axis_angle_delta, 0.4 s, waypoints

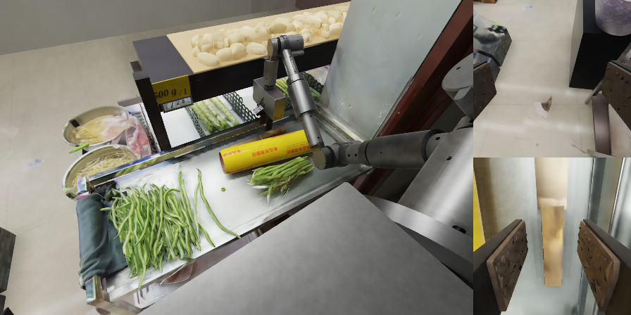R 600 -496 77, -2 -2 -100, 99 -11 -2, 35. L 438 454 -15, 79 3 -61, 2 -100 -2, 78. Base. Head -32 49. Camera 74 -32 661, 56 -35 -75, -53 -85 0

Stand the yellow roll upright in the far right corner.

right position: -0.3 0.7 0.1; rotation: -0.83 0.47 -0.31 3.3; gripper: 3.4
left position: 0.0 0.0 0.0
base: 0.0 0.0 -0.1
head: 0.1 -0.1
